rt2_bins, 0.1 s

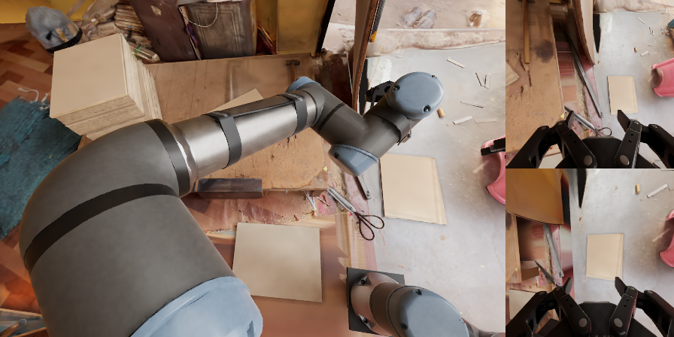R 439 -618 381, 12 29 -95, 0 -96 -29, 88. L 436 -253 420, 28 -18 -94, -6 -98 17, 88. Camera 77 11 1005, 37 12 -92, 12 -99 -8

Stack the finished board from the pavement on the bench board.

0 129 122 121 130 131 129 0 130 107 118 126 130 127 0
